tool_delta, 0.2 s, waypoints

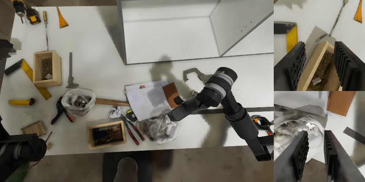R 207 677 85, 1 100 0, 85 -1 52, 17. L -578 661 355, -7 84 54, 76 -30 57, 32. Camera 870, 3 97 25, 100 -3 0

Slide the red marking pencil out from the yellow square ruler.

R500500500500500500499 L485490520499501478490
